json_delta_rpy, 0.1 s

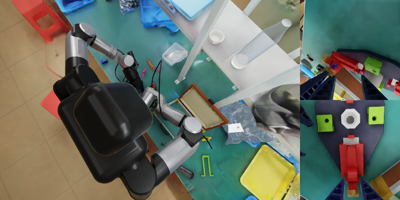R 216 50 64, 10 9 -99, 68 -74 0, 23. L 223 135 60, -11 -70 -70, 71 44 -55, 37. Camera 118 -109 1044, 13 19 -97, 81 -58 0

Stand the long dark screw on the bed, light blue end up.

{"right": {"grip": 0.22}, "left": {"position": {"x": -7.7, "y": 8.1, "z": -1.1}, "rotation": {"roll": 2.5, "pitch": 0.6, "yaw": -4.8}, "grip": 0.37}}
